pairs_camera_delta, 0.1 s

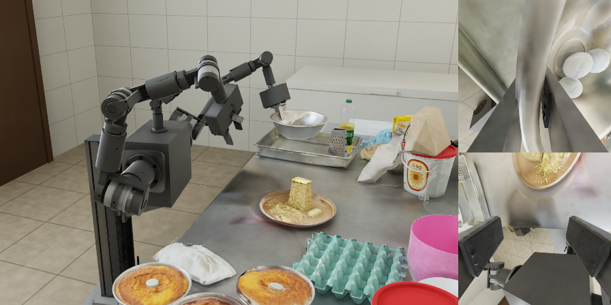R 16 -63 1622, 26 66 71, -44 73 -52, 63. L 262 -173 2398, 28 96 0, 62 -18 -76, 8. Base. Head 0 44. Camera 806, 0 -94 -34

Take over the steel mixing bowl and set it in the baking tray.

R: position x=+0 y=+0 z=+0 grip=+1 | L: position x=+0 y=+12 z=+4 rotation rx=-0.1 ry=-0.1 rz=+0.0 grip=-8 | base forward=+0 left=+0 turn_left=+0.0 | head pan=+0.0 tilt=-0.2
